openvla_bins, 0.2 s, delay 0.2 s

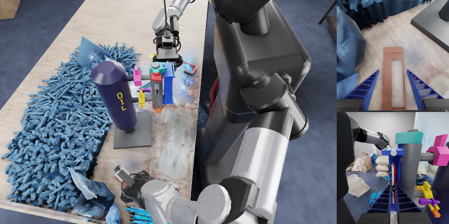R -1 -125 734, 7 84 -53, -100 5 -5, 13. L -170 305 823, -51 7 86, 62 -67 42, 73. Camera 887, 0 -53 -85

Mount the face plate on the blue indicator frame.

128 128 128 128 128 128 28 126 128 132 128 128 128 183
